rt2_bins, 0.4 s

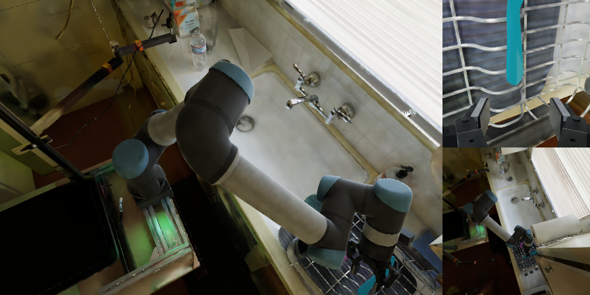R 441 -639 341, -26 -53 -81, 9 -85 52, 52. Camera 80 -459 1121, 24 42 -87, 87 -49 0

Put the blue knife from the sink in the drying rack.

0 123 129 131 128 127 128 78
